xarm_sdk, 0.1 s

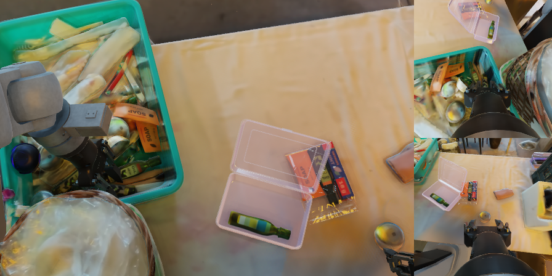R 251 -321 55, 43 7 -90, 17 -99 0, 73. L 409 182 33, -22 -27 -94, -97 20 17, 34. Camera 116 42 975, 37 -4 -93, -10 -100 0
right.set_servo_cartesian([251.5, -321.4, 54.5, 179.8, -26.0, 9.9])
right.set_gripper_position(603)
left.set_servo_cartesian([408.5, 182.2, 33.1, 169.8, -17.9, -98.5])
left.set_gripper_position(283)

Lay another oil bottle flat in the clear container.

right.set_servo_cartesian([251.5, -321.5, 54.5, 179.8, -26.0, 9.9])
right.set_gripper_position(609)
left.set_servo_cartesian([407.2, 179.3, 26.1, 169.9, -17.9, -98.5])
left.set_gripper_position(278)
